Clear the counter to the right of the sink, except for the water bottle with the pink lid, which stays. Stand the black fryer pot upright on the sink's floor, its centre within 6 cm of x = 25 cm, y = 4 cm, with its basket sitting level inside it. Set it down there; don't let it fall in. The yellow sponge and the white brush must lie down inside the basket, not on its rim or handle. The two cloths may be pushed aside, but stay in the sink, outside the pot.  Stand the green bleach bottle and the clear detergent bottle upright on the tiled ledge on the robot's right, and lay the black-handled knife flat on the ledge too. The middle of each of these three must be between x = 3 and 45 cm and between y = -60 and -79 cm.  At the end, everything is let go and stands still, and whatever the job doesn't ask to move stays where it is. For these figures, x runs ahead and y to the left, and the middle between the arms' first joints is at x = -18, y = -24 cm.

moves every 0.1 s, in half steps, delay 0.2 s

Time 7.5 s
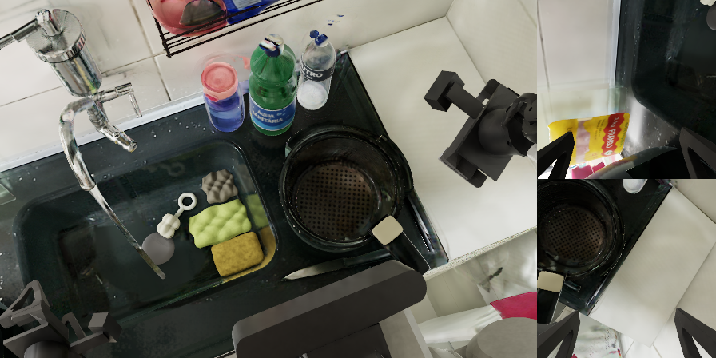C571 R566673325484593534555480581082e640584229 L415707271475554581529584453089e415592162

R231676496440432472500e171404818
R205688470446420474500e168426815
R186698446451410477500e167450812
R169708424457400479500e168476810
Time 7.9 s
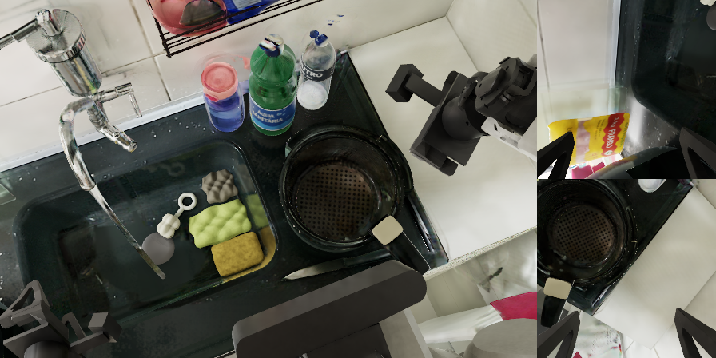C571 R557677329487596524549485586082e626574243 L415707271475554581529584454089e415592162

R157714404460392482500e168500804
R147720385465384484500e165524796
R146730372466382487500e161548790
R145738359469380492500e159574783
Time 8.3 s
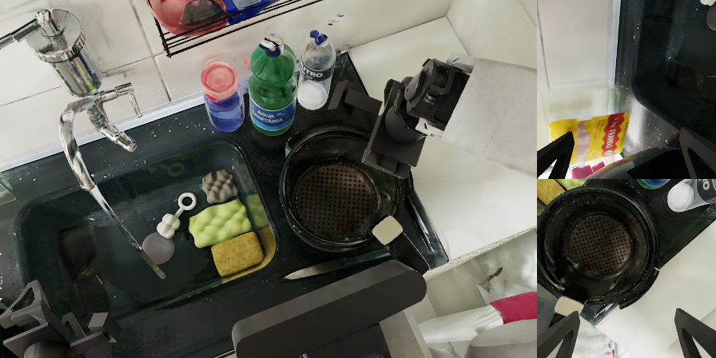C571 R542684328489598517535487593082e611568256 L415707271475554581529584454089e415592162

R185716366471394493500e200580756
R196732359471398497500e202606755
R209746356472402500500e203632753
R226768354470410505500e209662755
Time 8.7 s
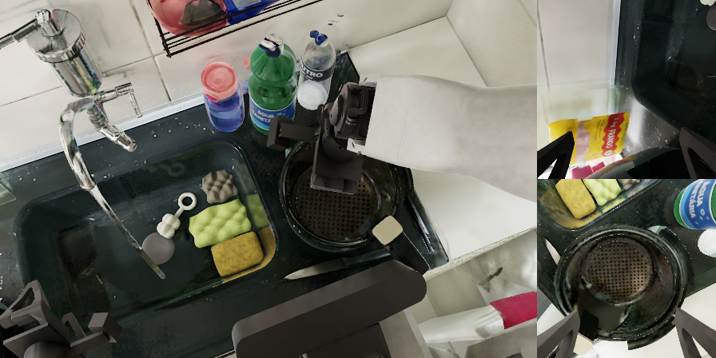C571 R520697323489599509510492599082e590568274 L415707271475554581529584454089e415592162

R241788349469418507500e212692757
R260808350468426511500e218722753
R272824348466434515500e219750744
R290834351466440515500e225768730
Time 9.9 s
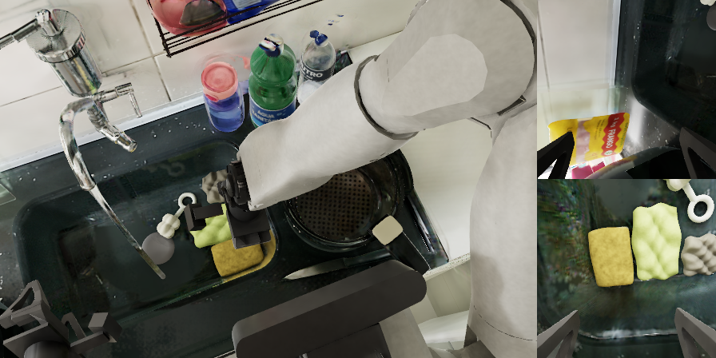C571 R485747310486599492472504596082e546599318 L415707271475554581529584454089e415592162

R454618430489486506500e421612538
R472576450490492503500e449574521
R489536472494496500500e476536508
R498506495
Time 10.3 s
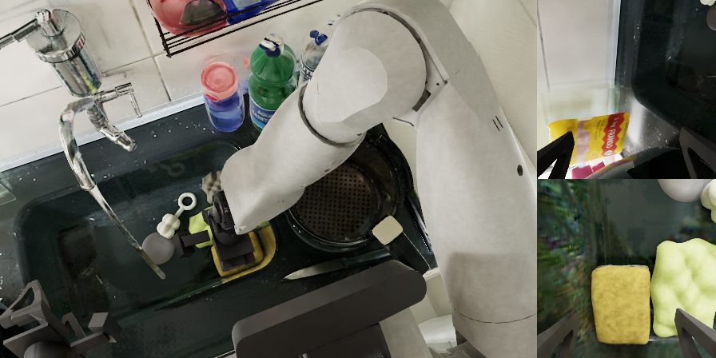C571 R476767301484598486465508593082e533615325 L415707271475554581529584454089e415592162

hold
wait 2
R499512502502494501500
R500524500502488501500
R500536500500490500500
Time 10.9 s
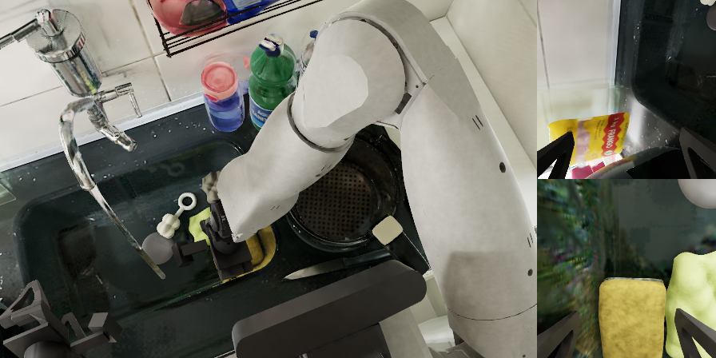C571 R476770298484597484463509593082e530620326 L415707271475554581529584454089e415592162

R504544495
R504540495
R501530496
R502518494
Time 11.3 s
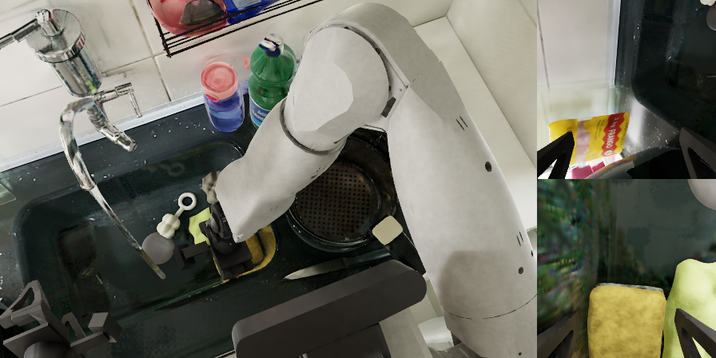C571 R475776299484597484459508591082e527624326 L415707271475554581529584454089e415592162

R502508494
R502506494
R502504494
R504504495
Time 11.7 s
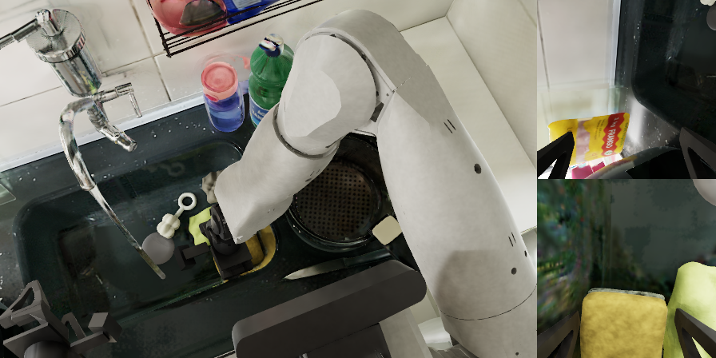C571 R475778300484597484458508591082e525626326 L415707271475554581529584454089e415592162

R502504494
R501504496
R502504494
R504504495500500500478 L500500500500500500479
R504504495500500500478 L500500500500500500479
R503504493498500499489 L500500500500500500490
R504506495
R503504499
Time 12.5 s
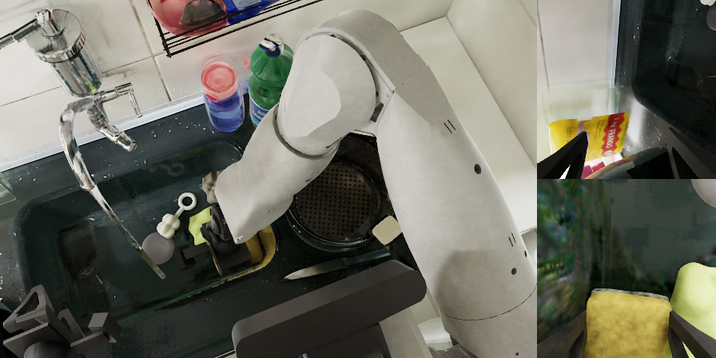C571 R475778300484597484458507591065e525626326 L415707271475554581529584454067e415592162

hold
R501484503500500500506
R499468504
R496436509
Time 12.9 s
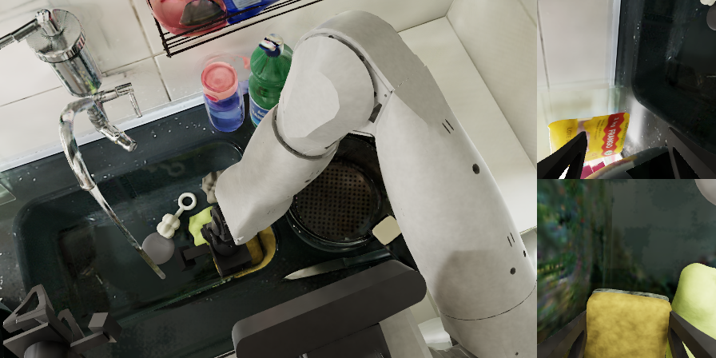C571 R475778299484597484458508591065e525625326 L415707271475554581529584454067e415592162

R493410519
R492386527e567412481
R494372532505500504500e579404475
R495364530510494508500 L502508507494498493500
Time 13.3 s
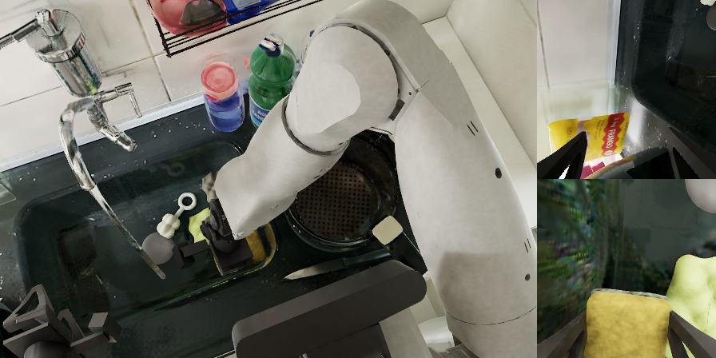C571 R476767299486597483458510590065e529616323 L415707271475554581529584454067e415592162

R497362529516488513500 L502516516490496487500
R498358521523484518500 L509530532481492477500
R502354516529480520500e602400437 L507544542473488470500
R506354517531476521500e610406434 L512556552467488463500
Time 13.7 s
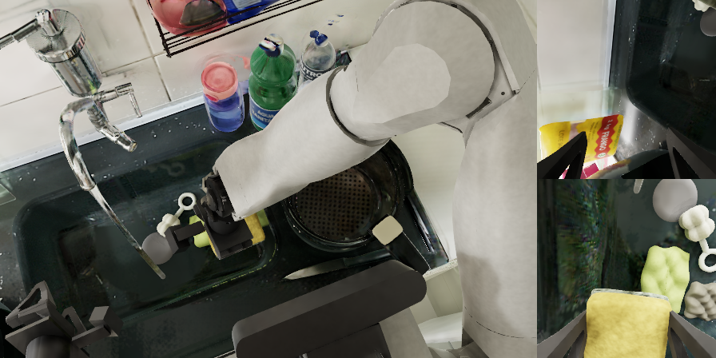C571 R476744303482598488453502588065e543599316 L416709273476559577535579450067e413594164

R509356516530476522500e612414428 L510562556462486459500
R525380518525476518500e607428430 L511566560463486458500
R542404514519474512500e602442437 L512570558462484455500
R568440514511472504500 L513574561456484453500e418578605
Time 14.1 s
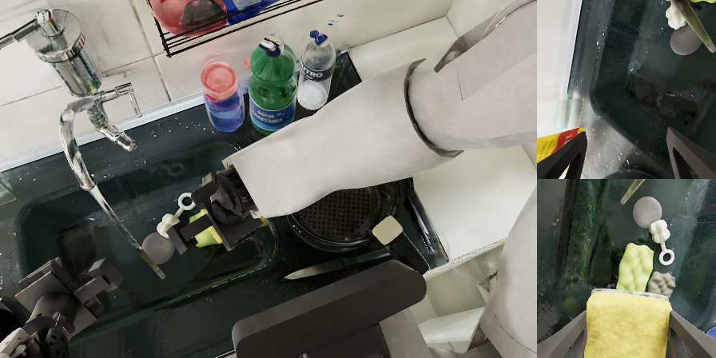C571 R478722306472596500442483579065e559584305 L418717283487579559557555439067e399602174

R585468518507472498500 L511570554459484456500e432568602
R555486509503484499500 L513564550462484459500e444562598
R564496506500482496500 L513564548464486460500e451558597
R541498505501486498500 L516564547466486461500e458554597
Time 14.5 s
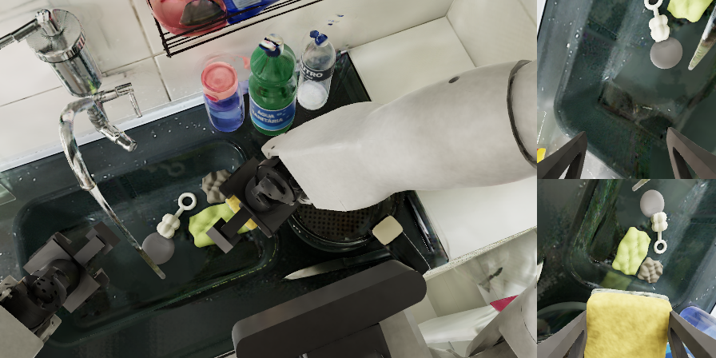C571 R492712308471596501428477566065e576577297 L420725291501590544569531435067e389610187

R573502511498484493500 L516564543467486463500e463550599
R542498503501484498500 L519566544466486465500e471546602
R570502513500482494500 L523568541471488469500e474546604
R543498506501486498500 L530574540472490472500e479546608
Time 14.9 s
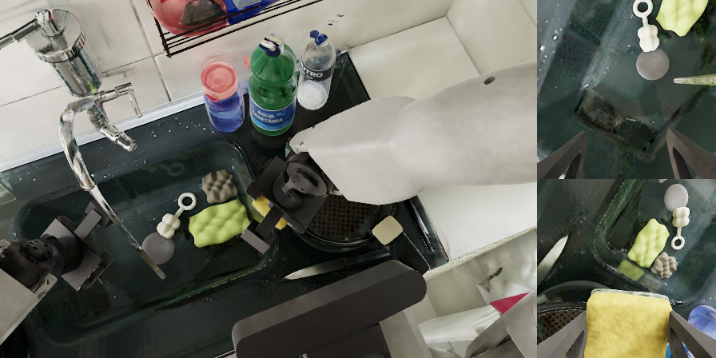C571 R503714309475597497420481557065e583576296 L422732298513594532576511436067e384616198

R522496504 L527568530478492479500e485540593
R541498505501486498500 L531572529478492480500e490538597
R543502506500484496500 L535578531478494480500e493540605
R565504510498486493500 L551598535482494485500e499546624
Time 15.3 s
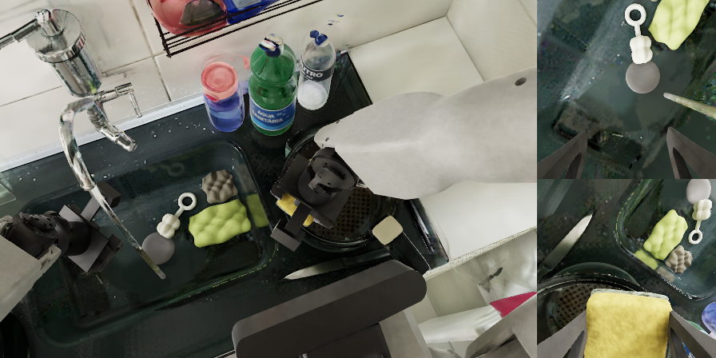C571 R513714310479598495414484549065e590576295 L425739303523594523579496439067e381621211

R568502507500476496500 L565616536485496488500e508552643
R580506514501478492500 L573618533488498491500e516548646
R564502508500482496500 L574618529492498493500e525542645
R537498504500488500500 L564600523493500495500e529532628
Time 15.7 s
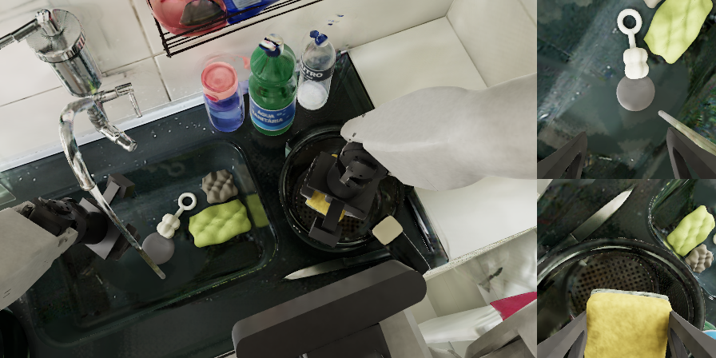C571 R527717312486599492408490537065e596576293 L431749308529594517581486442068e381626226

R526498504501492498500 L551582513494500498500e533520607
R510498502 L531550504e522510564
L512518496
R497496501
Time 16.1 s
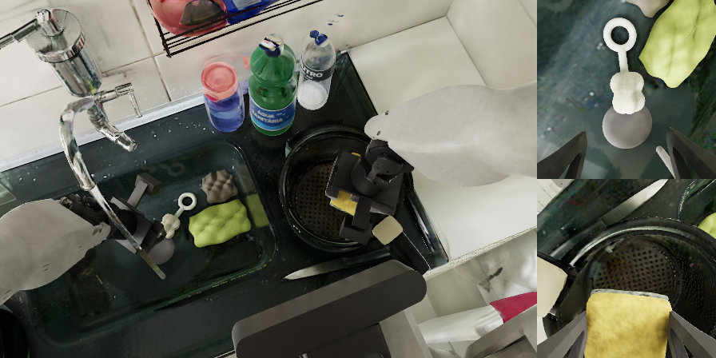C571 R536717313489599490405493531065e602577291 L439763312531594516581483444068e385630243

R497496501
R497498501
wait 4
R499516502498500499500 L502502511498496499500
R497532501496500499500 L505504519496490499500
R499556497491502494500 L513524522496488499500e527498551
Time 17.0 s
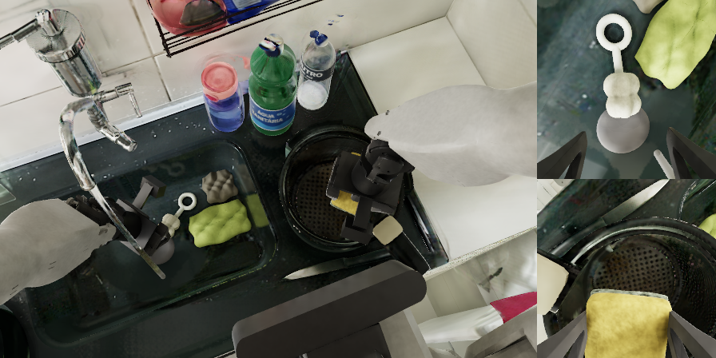C571 R536717313489599490405493529065e602577292 L441765312531594514581482444068e386630247

R501572498489502489500 L519548512494492498500e538502573
R500580500489500489500 L523560507
R499582497489498489500 L524560505
R499576497489500489500 L517548500e535512559
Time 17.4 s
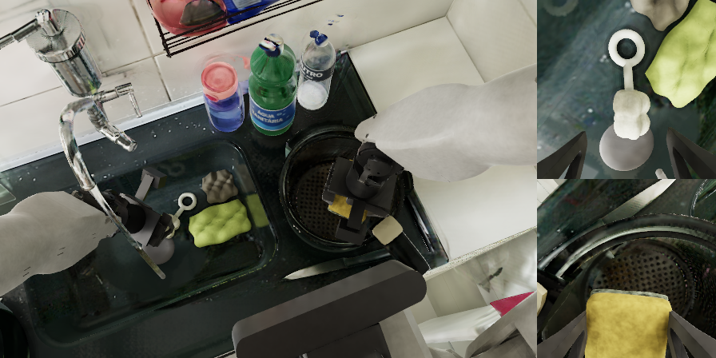C571 R535727313493599485405497530065e595582302 L443769317531594516584480450068e390631254

R499570497490500492500 L511540498e552490565
R499552497493500495500 L510522497
R501536496495500496500 L515504506
R500518500 L504500500e521488519
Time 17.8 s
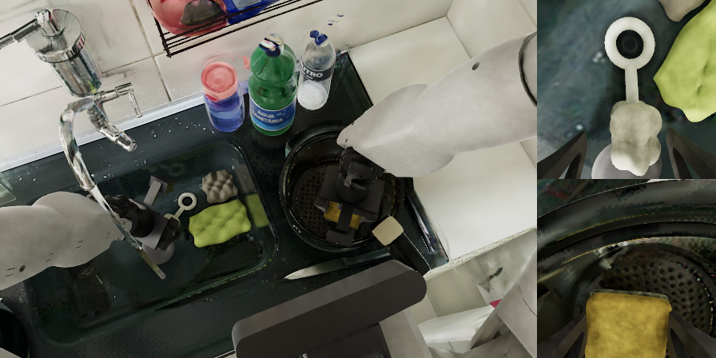C571 R535741313498598479405505530064e585590315 L445778317531594515585480451068e395633264

R499506502 L498504495e518488515
hold
L507498505
L497502497
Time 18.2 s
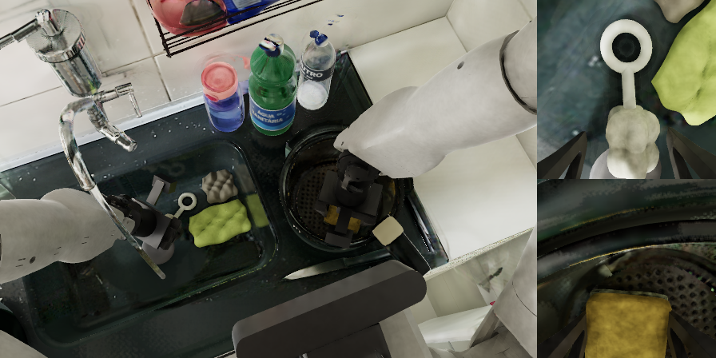C571 R535744312499597477405506530064e583593319 L446778317531594514584480450068e399631267

L495502496
hold
hold
hold
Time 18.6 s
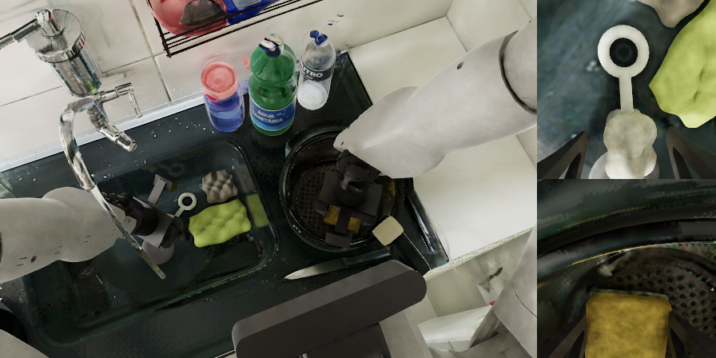C571 R535744312499597477405507530064e583593318 L446778317531594514584480450068e399631268

hold
hold
R500500500500500500514 L500500500500500500464
R500500500500500500511 L500500500500500500464
R500500500500500500507 L500500500500500500478
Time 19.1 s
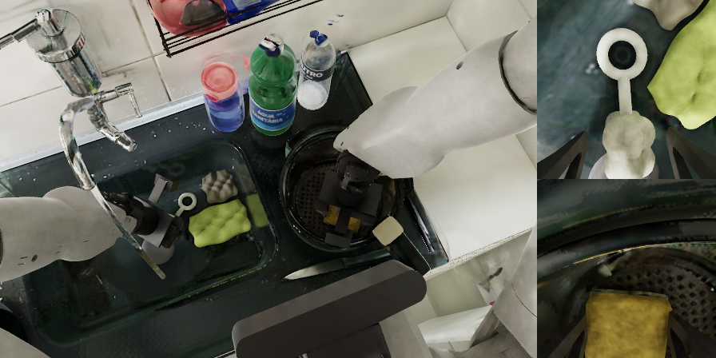C571 R535744313499597477405507530066e583593318 L446778318531594514584480450061e400631268

L500500500500500500493
L500500500500500500493
L500500500500500500493
R499484502502500501500 L494484498
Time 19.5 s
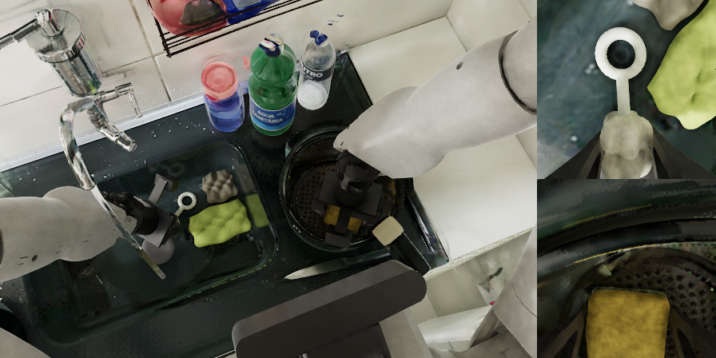C571 R535744313499597477405506530075e583592318 L446778318531594514584480450039e400630268

R498466506505500504500 L491466496
R494438509508500507500 L479434494e515434472
R496448505507500505500 L484450496e521444485
R495438507506500507500 L478438496502502505490
R499456502502500505500 L494460498
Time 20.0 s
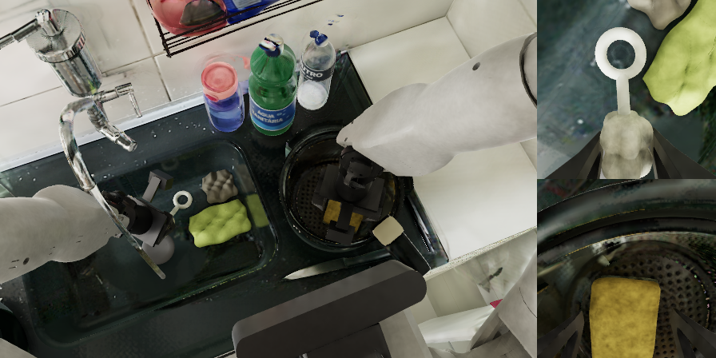C571 R535739314498598481404504529075e585589314 L445772317532594514584479450039e400625265

R500442506510498508500 L473440487504508506490
R499428513515494510500 L448420480505514509504
R507436516520484510500 L423404466509522514500
R509448525523476511500 L414398473514526518490e521408409
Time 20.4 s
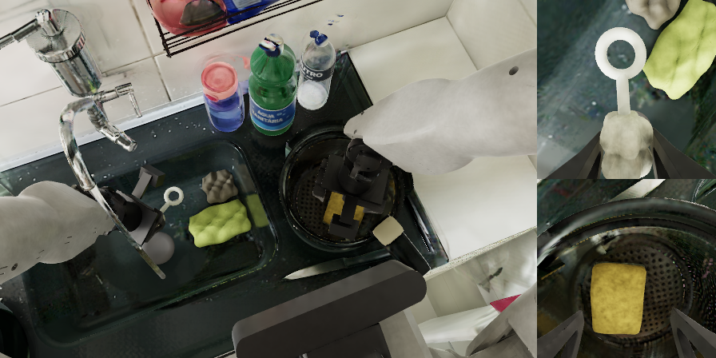C571 R534727316493599487404497528075e593582303 L440761315529595514583482446039e404614259

R508476514512486507500 L438428482511518515490e519436436
R513488511515478506500 L437430475509520514490e519440435
R509498510511482504500 L459452484507516509504
R514492514517476505500 L448444480508518514500
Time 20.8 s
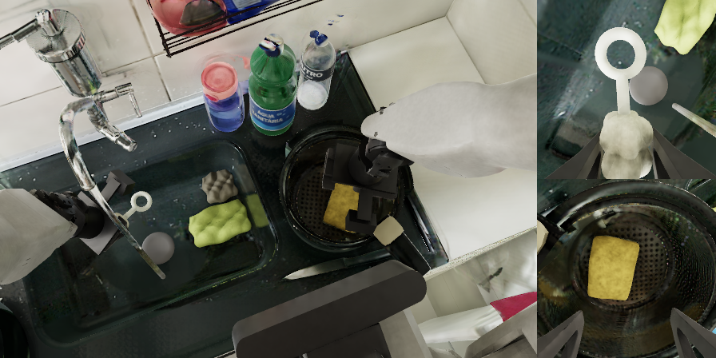C571 R535718320488599499401489513075e601577293 L426746309522596516576494435039e406600246

R509494510511484504500 L466460489507514509490
R515492517517476507500 L455442484508518514490
R511496511513482505500 L470450495508514512504
R516494515519476505500 L458432488509518514500
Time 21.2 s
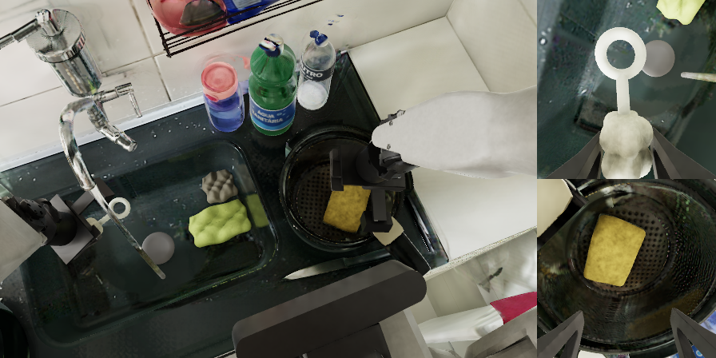C571 R537717323485598508401485495075e605577290 L416737305517597518568502426039e409592236

R507494509513482505500 L468448494507514509490
R516494519516474504500 L466430493508518514490
R518494531522462504500 L466410499511524517490
R526500543520454499500 L466406499511522517504
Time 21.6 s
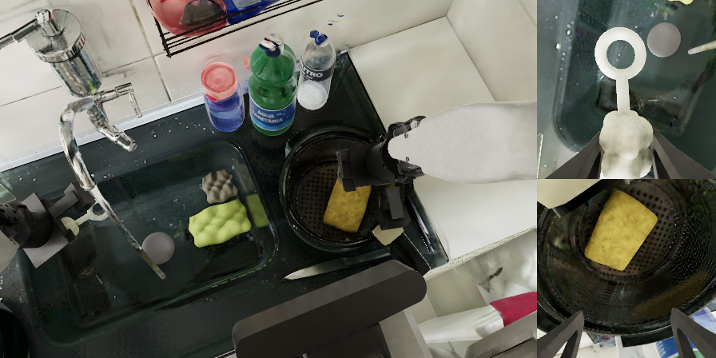C571 R539716327479596517404484477075e611578288 L409726303512597521558511420039e414585227

R525504546515450495500 L473416504509518514500
R526508549511452489500 L481444503507512509490
R528514550507458488500 L487466499504508506490e509490471
R521514538504466489500 L494484500
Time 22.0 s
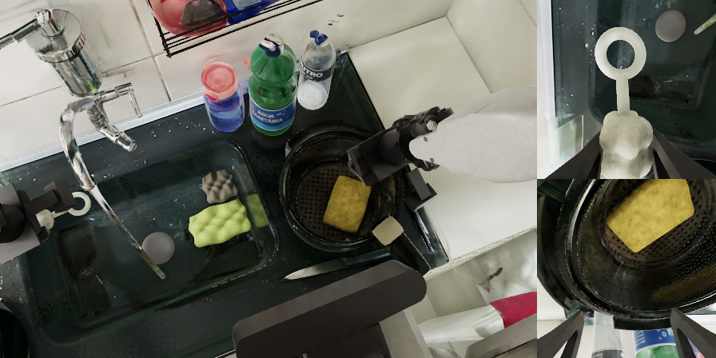C571 R544716335474594522418491443075e617580288 L404710303506596526545521413039e421578217

R519514533504472491500 L497494501499502502504
R513510522500480494500
R509508514500488496500 L497502501500500500490
R506506507
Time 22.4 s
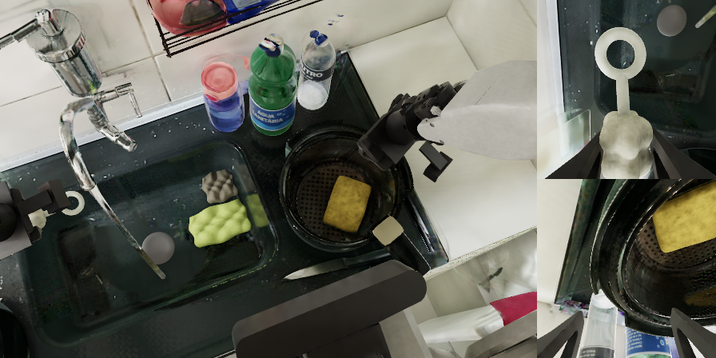C571 R547717343476595520435500424075e618582291 L403707302504596526542522412039e423577215

R504504500
R505504498 L500500500500500500504
R503504497
R503504497 L500500500500500500490
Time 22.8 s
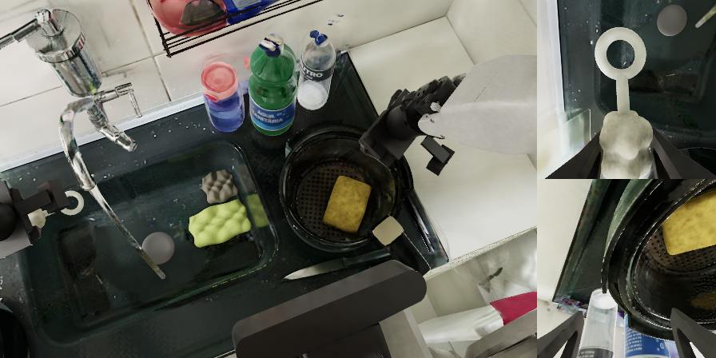C571 R548718345476595520438501422075e618583292 L403707302504596526542522412039e422577215

R503504497
R503502499 L500500500500500500504
hold
L500500500500500500490
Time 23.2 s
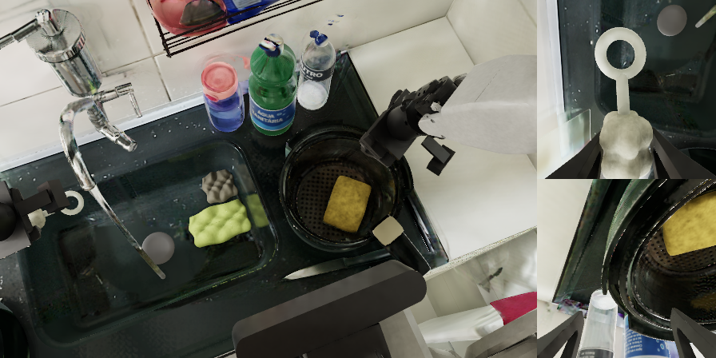C571 R548718345476595520437501422075e618583292 L403707302504596527542522412039e422577215

hold
R503520499494500493500
R503536499490500487500 L500500500500500500504
R503556499486500482500
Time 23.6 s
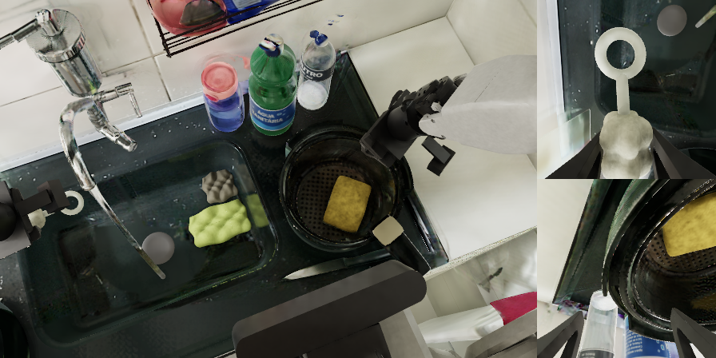C571 R548718344477595519437500422075e617583293 L403707302504596527542522412039e422577215

R501564498483500478500 L500500500500500500490
R505570498481500477500
R505570498481500477500 L500500500500500500504
R503554497486500482500
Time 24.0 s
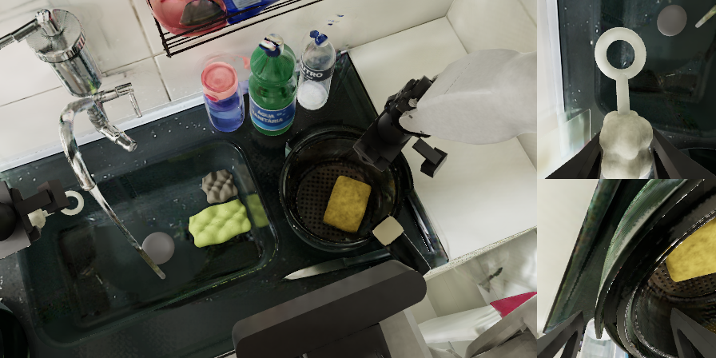C571 R549729344488599509437499422075e607586303 L403707302504596527542522412039e422577215

R501540498491500486500 L500500500500500500490
R499518502497500492500
R497504501 L500500500500500500504
R497498503
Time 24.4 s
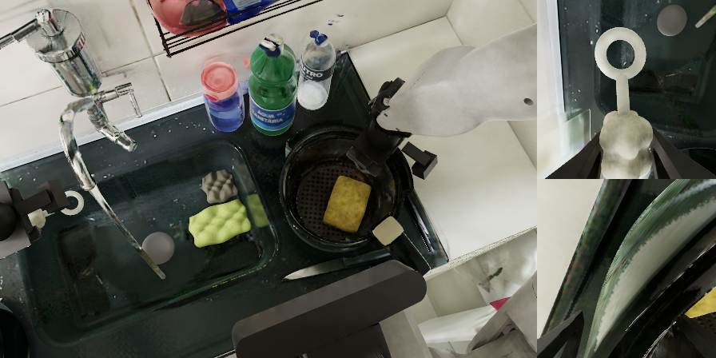C571 R550739343500600499436499423075e597590313 L403707302504596527542522412039e422577215

R497496503 L500500500500500500490
R497496503
R497496503 L500500500500500500504
R497498503
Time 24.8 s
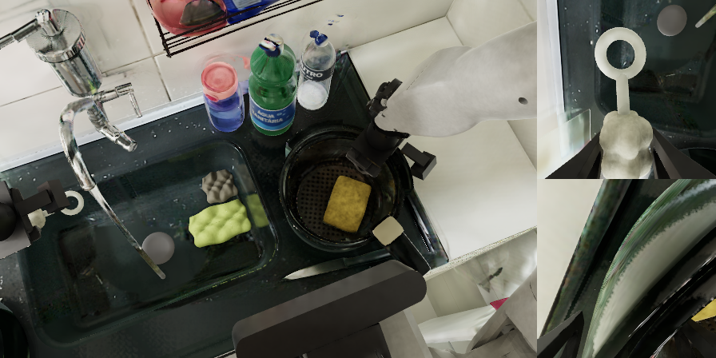C571 R550739343500600499436499423075e596591314 L403707302504596527542522412039e422577215

L500500500500500500490
hold
L500500500500500500504
hold
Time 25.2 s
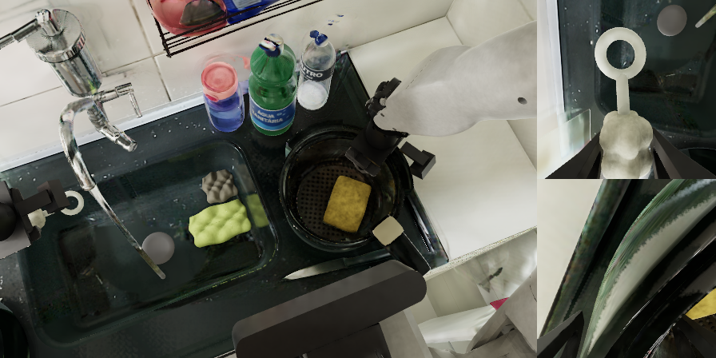C571 R550739343500600499437500423075e595590313 L403707302504596527542522412039e422577215

R500500500500500500460 L500500500500500500490
R500500500500500500460
R500500500500500500460 L500500500500500500504
R500500500500500500460
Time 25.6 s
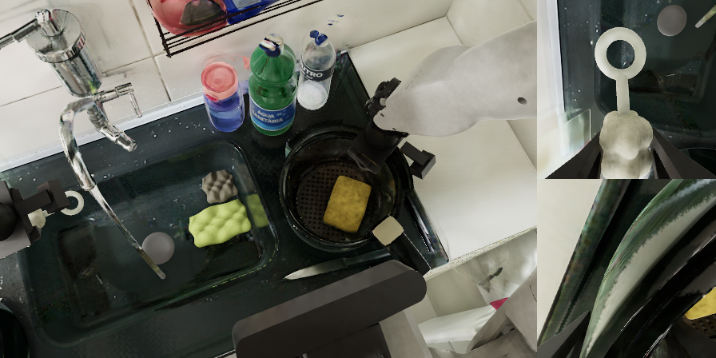C571 R549739343500600499437500423051e595590313 L403707302504596527542522412039e422577215

R501500498500498500473 L500500500500500500490
R507500505503498497475
R507502505503498497475 L500500500500500500504
R507502505503498499475
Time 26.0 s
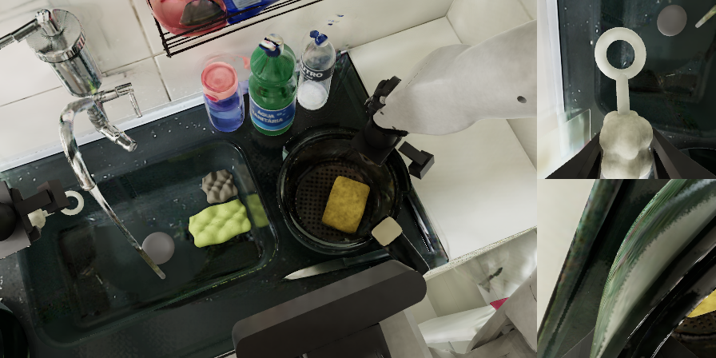C571 R549739343499600498436498423026e595590313 L403707302504596527542522412039e422577215

R505486504500498500490 L500500500500500500490
R501470503497500503490
R498456495493504506490 L500500500500500500504
R485448488490510509490
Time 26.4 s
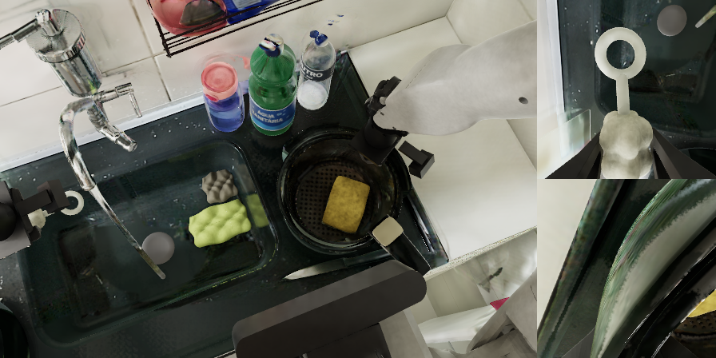C571 R548738343499600498437498423026e596590313 L403707302504596527542522412039e422577215

R470458473489522513490 L500500500500500500490
R454468463489528517490
R446478451492534514490 L500500500500500500504
R441480442494538510490
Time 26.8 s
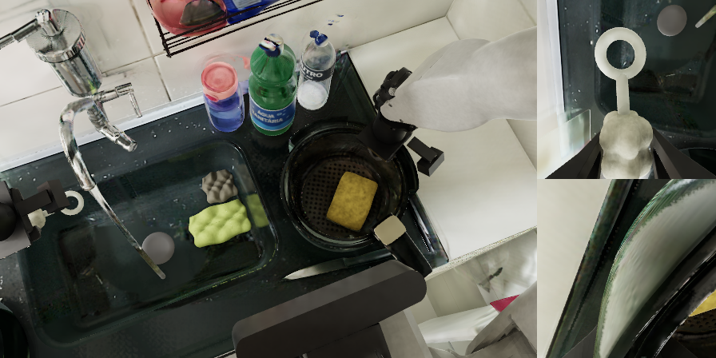C571 R551732341500600497430498428025e598586307 L403707302504596527542522412039e422577215

R412482433496536511490 L500500500500500500490
R388484428496534511490
R375488430497530512490 L500500500500500500504
R374492431498528510490
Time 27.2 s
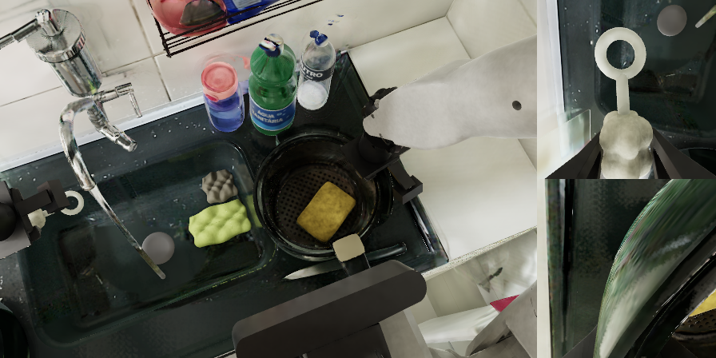C571 R541730331498600496415497448025e588581303 L403707302504596527542522412039e422577215

R374496438496526509490 L500500500500500500490
R368498442496526509490
R362502457498526510490 L500500500500500500504
R358504468500526511490
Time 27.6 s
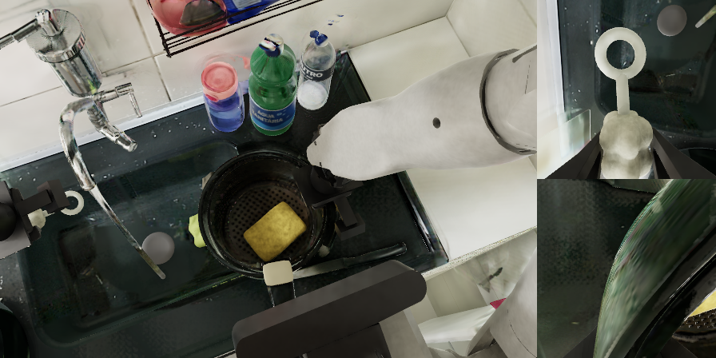C571 R520729317498600496406497466025e567578299 L403707302504596527542522412039e422577215

R355508480501528513490e436532526 L500500500500500500490
R355512486501528513490e448544544
R354518488497526514490 L500500500500500500504
R354520490499524514490
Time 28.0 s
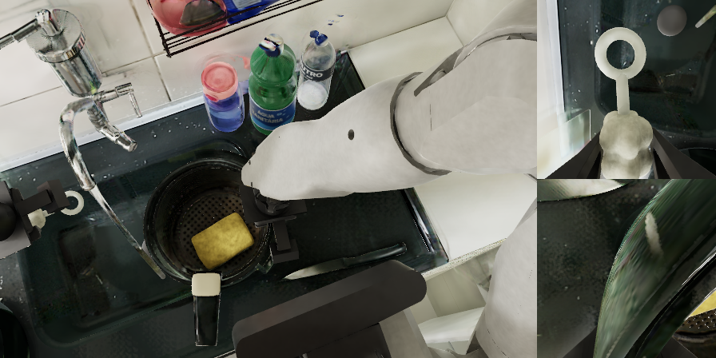C571 R498732310499600499402499482025e549582299 L403707302504596527542522412039e422577215

R357530487501518513490e439564547 L500500500500500500490
R361538478499514513490e445576558
R373550478495512513490e442584559 L500500500500500500504
R376560482499508514490e430586541
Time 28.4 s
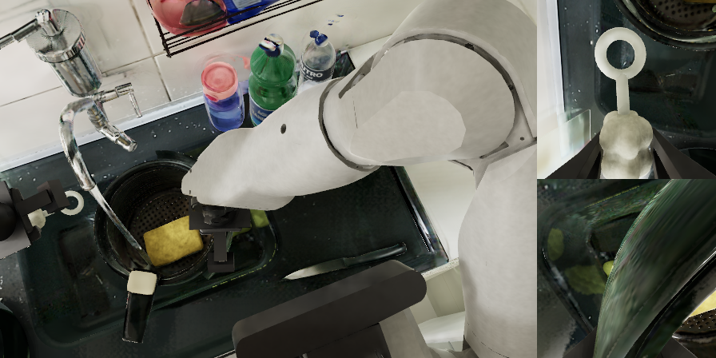C571 R476737307499600500400499495025e537592306 L403707302504596527542522412039e422577215

R392566479499504514490 L500500500500500500490
R411566476497502512490
R437560486499502513490 L500500500500500500504
R452554496499502513490e475558525
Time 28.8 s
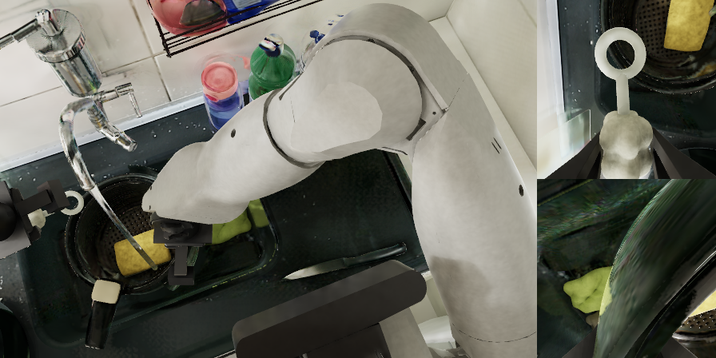C571 R460751304499600499400499499025e525608314 L403707302504596527542522412039e422577215

R464536505499502513490e495544528 L500500500500500500490
R467522508499504513490
R466500506500504515490 L500500500500500500504
R462488504500504515490
